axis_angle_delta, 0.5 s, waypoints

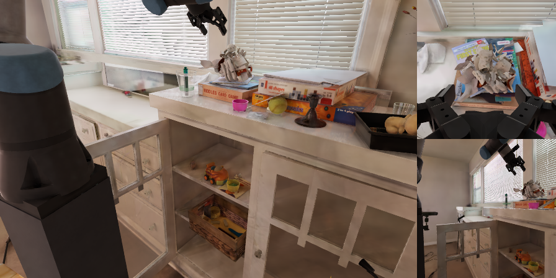R 680 -20 260, 67 -18 -72, -25 -97 0, 84. Camera -224 -439 271, 82 40 -41, 44 -90 0

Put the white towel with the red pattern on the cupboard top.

position: -13.0 1.4 2.0; rotation: 0.27 0.96 0.00 8.7; gripper: 8.5
